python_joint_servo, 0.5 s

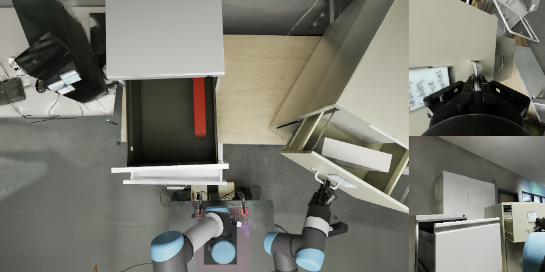R joints -262 -118 113 -131 -49 58, 349 -352 538, 72 -44 -53, -45 28 -85, 11. Camera 473 91 1502, 6 0 -100, -1 -100 0
arm.servo_j([-4.572, -2.055, 1.977, -2.291, -0.854, 1.005])
arm.gripper.move(0.011)

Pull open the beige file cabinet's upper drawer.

arm.servo_j([-4.840, -2.266, 1.946, -1.749, -0.754, 0.640])
arm.gripper.move(0.004)
